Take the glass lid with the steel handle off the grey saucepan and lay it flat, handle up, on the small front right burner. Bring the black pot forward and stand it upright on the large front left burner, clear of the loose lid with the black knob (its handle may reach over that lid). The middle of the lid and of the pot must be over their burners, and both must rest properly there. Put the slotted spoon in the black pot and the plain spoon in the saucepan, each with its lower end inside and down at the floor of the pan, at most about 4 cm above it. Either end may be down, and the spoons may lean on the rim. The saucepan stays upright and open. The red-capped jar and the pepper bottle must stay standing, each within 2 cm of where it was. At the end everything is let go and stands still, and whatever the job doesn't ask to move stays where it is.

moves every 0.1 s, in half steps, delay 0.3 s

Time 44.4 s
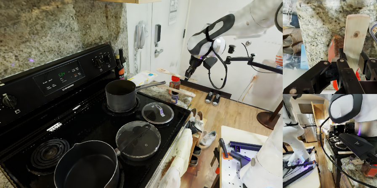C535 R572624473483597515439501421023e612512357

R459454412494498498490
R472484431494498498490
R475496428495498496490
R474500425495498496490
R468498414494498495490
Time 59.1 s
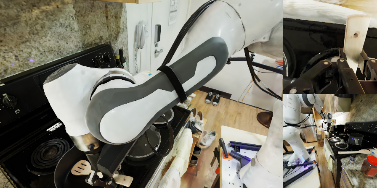C535 R480620309523597492453504412023e577521339

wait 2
R497500500497500500529
R497500500497500500529
R497500500497498500529
R497500497497498500519
R497500497497498500510
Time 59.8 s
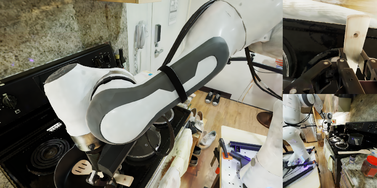C535 R480620309523597492453504412037e577521339

hold
hold
hold
R497500497
R498500496
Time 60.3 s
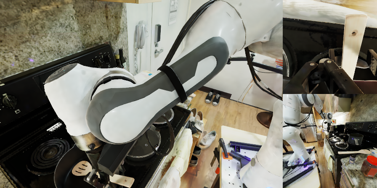C535 R480620309523597492453504412052e577521339

R498500496
R498500496
R498474496
R498448496
R510412513502502501500
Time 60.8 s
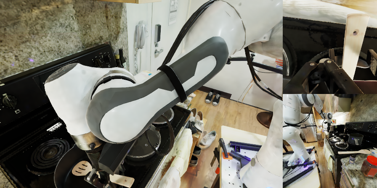C535 R480620310523597492454504411052e578521339

R525382532502504501500
R545404555503504503500
R558436571505506504500
R570472581507506504500
R562496563507504501500
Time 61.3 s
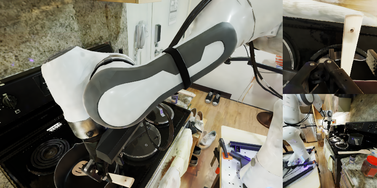C535 R480607312521597491452502412052e582519339

R563508565506504502500
R560512565506506505500
R564514576506506508500
R553510561506506508500
R556508564506506508500
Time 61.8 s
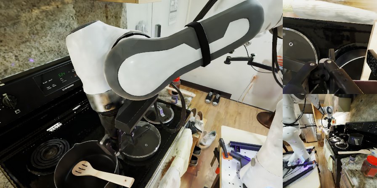C535 R489604325520598493450503413052e593513337

R557506565505506510500
R562508575506506511500
R551506560505504510500
R554506563505504510500
R555508565505506510500
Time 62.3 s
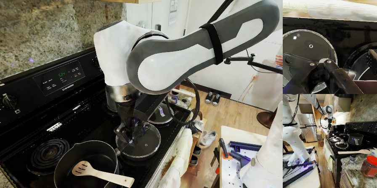C535 R497605337516599494447504415052e603510334

R560510575506506511500
R550508559506506508500
R551508560506504508500
R553506561505504510500
R557508572506506511500
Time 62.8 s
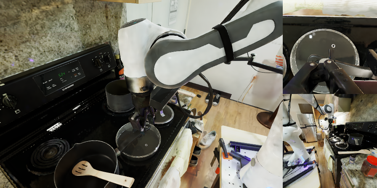C535 R506607350512599497444504417052e612508331

R547506559505504510500
R550506559505504510500
R550506561505504510500
R555508571506506511500
R545506558506504508500
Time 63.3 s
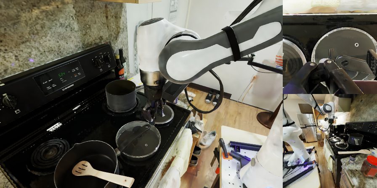C535 R515608362508600499442504419052e619508328

R549506560506504508500
R550506564506504508500
R555508574508504509500
R546506560508502507500
R549508563508502507500
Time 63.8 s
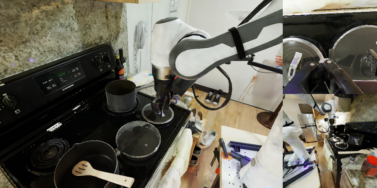C535 R522609373505600500439503421052e624508326

R550506567509502508500
R556508579512504508500
R549506566510502506500
R550506567512502505500
R551506570512502505500
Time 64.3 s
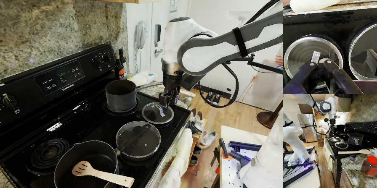C535 R531610386499600501435501424052e628508324

R557508581512502505500
R547506564510502503500
R550508567509502505500
R551508570509502505500
R557508581510502506500
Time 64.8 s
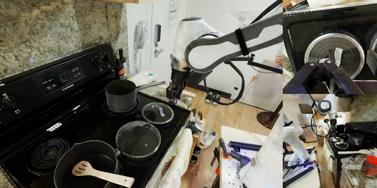C535 R539611398496600504433500426052e631508324

R547506564510502503500
R549506566510502503500
R548506567510502503500
R555508577510502503500
R546508563509502502500
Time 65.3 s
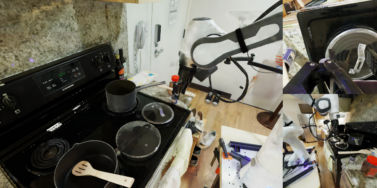C535 R546612409492599507431499428052e632509324

R548510567509502502500
R547512572509502502500
R550514577509502502500
R543514566507500501500
R537514561507500501500
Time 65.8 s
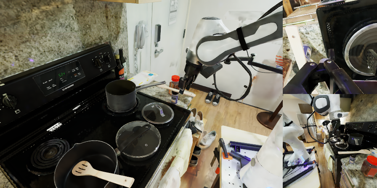C535 R554612420488599510429499430052e632508325

R531512556508500499500
R527510552507500498500
R523510546507500498500
R522508542
R517506538
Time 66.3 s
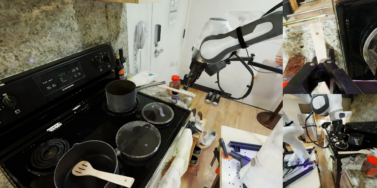C535 R561614429485598513427498432052e632508327

R516504537504500498500
R514504536
R513502535
R513504535
R508502531
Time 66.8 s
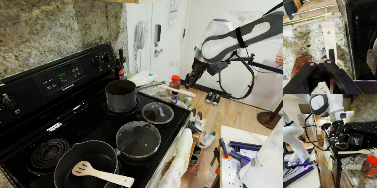C535 R565615434485598514426498433052e631508329

R503502527
R500502521
R500502518
R500502518
R500502518
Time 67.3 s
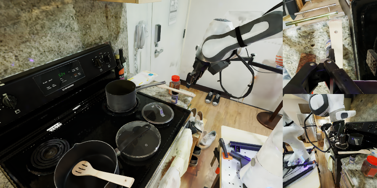C535 R566615436485598514426498433052e631508330

R500502516
R501502511
R502502507
hold
hold
hold
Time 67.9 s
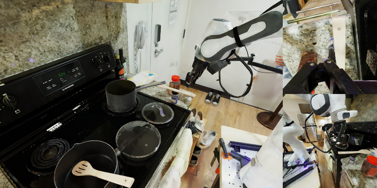C535 R566615438486598515427500432052e630508331

R498498496
R498498496
R498498496
R498498496
R498498496
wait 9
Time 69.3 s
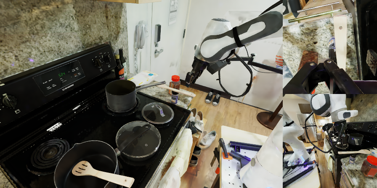C535 R566615438486598515427500432052e629508333

R496518507502496501500
R492536519502490501500
R485560529503484503500
R482576537502482501500
R480582536500484503500
R481564528500488503500
R483554525500492503500
R485544521
R486540520
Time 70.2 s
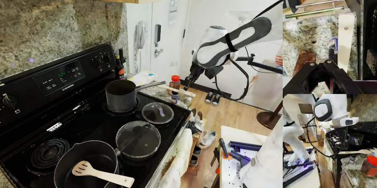C535 R564626442484597516432501426052e625508339

R487536518
R488534516
R490530515
R490528515
R490526515
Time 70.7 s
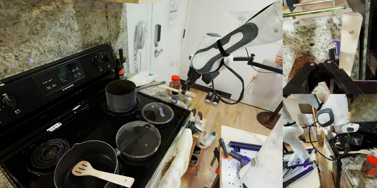C535 R563632443484597516433501426052e621508344

R490526515
R493522515
R493516515
R494512513
R494508513
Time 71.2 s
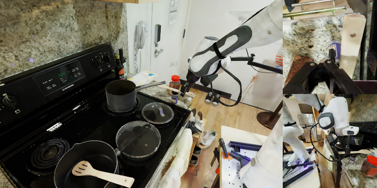C535 R562635443483597516433500426052e619508346

R494506513
R494506513
R495506512
R497506510
R496504507
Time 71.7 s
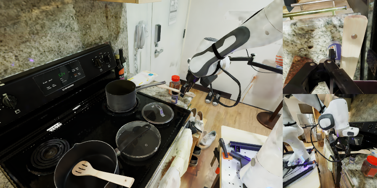C535 R562636444483597516433500425052e617509347

R497502503
hold
hold
R500496497
R500496497
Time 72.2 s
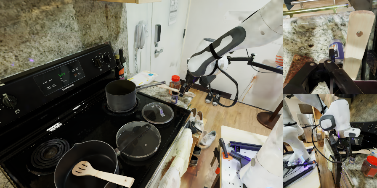C535 R561637445483597515434500425052e616509349

R500496497
R500498497
R500498497
R500498497
R500498497
R500498497
R500498497
R500498497
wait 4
R501500496
R501500496498500499460
R501500496498500499460
R503500497498500499460
R503500497498500499462
R503500497498500499472
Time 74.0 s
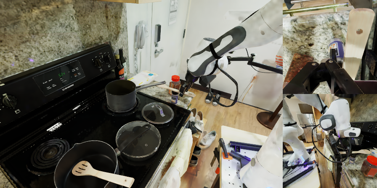C535 R561636446482597516434500425039e616509348

R503502497498500499476
R503500497498500499476
R503500497498500499476
R503502497
hold
hold
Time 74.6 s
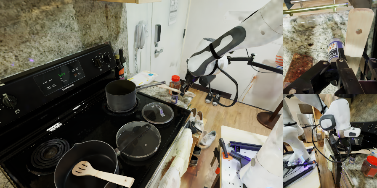C535 R561636445482597515434500425025e616509348

hold
R508486507
R514472512
R517430517
R519388527
R501356520500502500490
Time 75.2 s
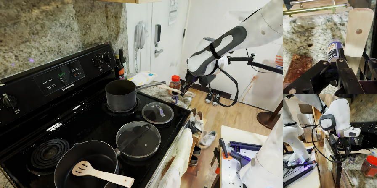C535 R562635445483598514434500425025e618509346

R484340510501502498490
R455368491497500495490
R435404478495498490490
R421436472494498489490
R436466485495498490490
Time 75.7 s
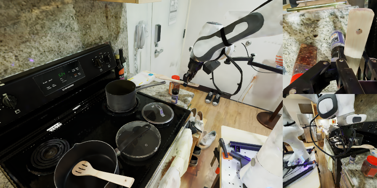C535 R562614445484598513434499425025e624508340

R431478485494498489490
R427480487492500488490
R412480483490498487490
R423484492492498491490
R418484491492498491490
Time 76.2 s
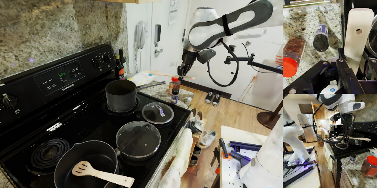C535 R550605436491599508435500424025e623508338

R417482489492498488490
R407478483490498487490
R418482491494498489490
R414484489494498489490
R411484487491498489490
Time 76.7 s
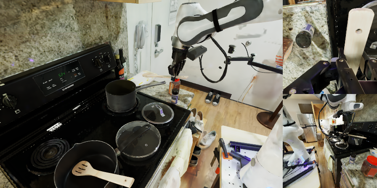C535 R539601431497600503435500424025e618508341

R403482480489498488490
R415486488492498491490
R410486486492498491490
R407484483491498489490
R402482479489496488490
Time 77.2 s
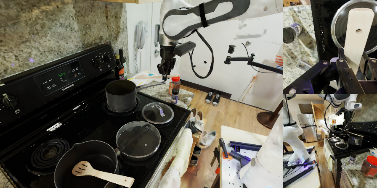C535 R527598424505600498436501423025e611509345

R411486484489496491490
R415490488491498492490
R423494492492498493490
R428494491491498495490
R433494492493498496490
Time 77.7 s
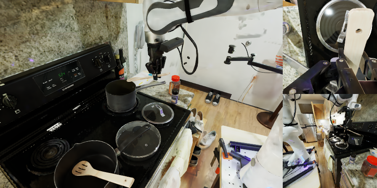C535 R516594419512599493437502423025e602512350

R438496492493498496490
R444498494493498499490
R449500495493498499490
R451502495494498500490
R451502492494498500490
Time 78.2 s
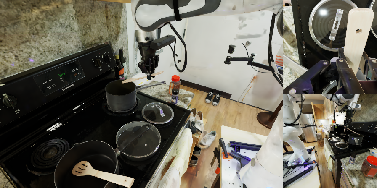C535 R509592416516598491437503422025e595515353

R451502492494498500490
R456502493494498500490
R461504496
R466506500
R469506500
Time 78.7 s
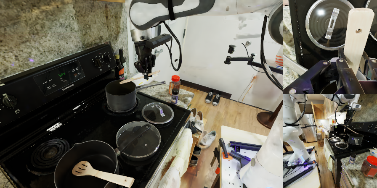C535 R506591415518598490437503422025e593516355

R470506498
R472508499
R473508498
R479506497
R489502498
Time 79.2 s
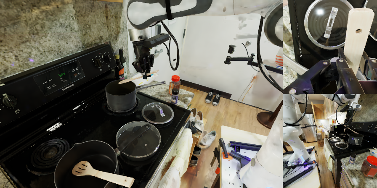C535 R504591415518598490438503422025e591517356

R496500499
hold
R504496498
R506498500
R506498500
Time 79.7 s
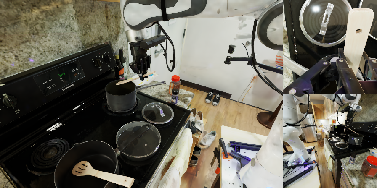C535 R501592415517598488438501422025e588518357

R506498500
R506498500
R506498500
R504498498
R504500498
R503500497
R503502497
R503502497
R504502498
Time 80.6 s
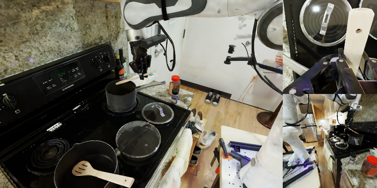C535 R501591415517598488438501422025e589518357

R504502498
R503502497
hold
hold
hold
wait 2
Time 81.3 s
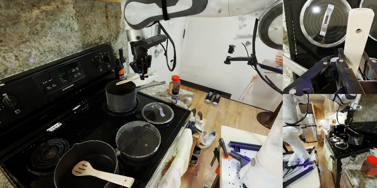C535 R502592415517598488438501422025e589518357

hold
R489520509498502499490
R483538517495502493490
R471564525492502491490
R463580531490504487490
R456580536489504485490
R461558533491502489490
R464544530492502491490
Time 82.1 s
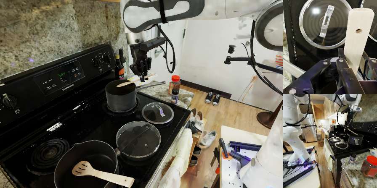C535 R501599416521597485437501422025e585521359

R468532525494502492490
R472526523494502492490
R473524522494504492490
R476524522495504493490
R477522520495504493490
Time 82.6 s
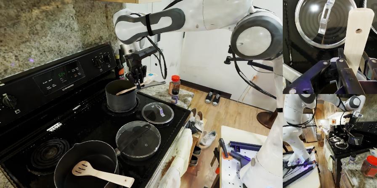C535 R497608419526595481437501422025e577529365

R480520520494504495490
R482518518494504495490
R482518518495504496490
R484516515495504496490
R488510514
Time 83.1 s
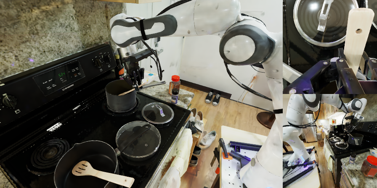C535 R495611420528594479437501422025e573533368

R490506512
R492502512
R494502510
R494502510
R492502509
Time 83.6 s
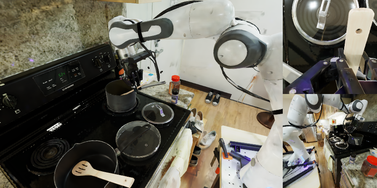C535 R494613421529593478437501422025e571537369

R493502508
R493502505
R494500500
R496500499
R498498496
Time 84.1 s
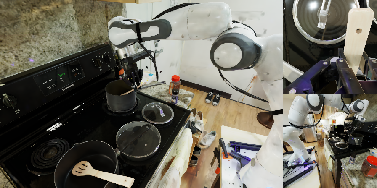C535 R493613423530593476436501423025e570539371

hold
hold
hold
hold
hold
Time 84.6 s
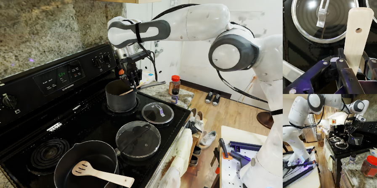C535 R493614422529593476436501423025e569539371

hold
hold
hold
hold
hold
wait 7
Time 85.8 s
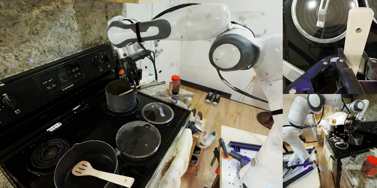C535 R493613422529593476436501423025e570539371

hold
hold
R497500503
R497502503
R497502503503498500538
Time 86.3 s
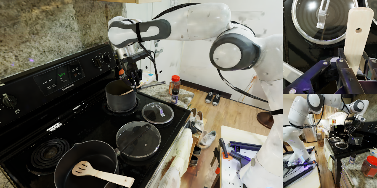C535 R493613422529592476436501423025e570539371

R497502503503498500538
R497502503503498500538
R499502504503498500528
R499502504503500500519
R500502503502500501509
hold
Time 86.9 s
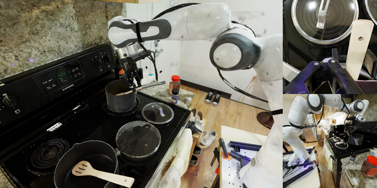C535 R493613422529593477436501423058e570539371

hold
hold
hold
hold
hold
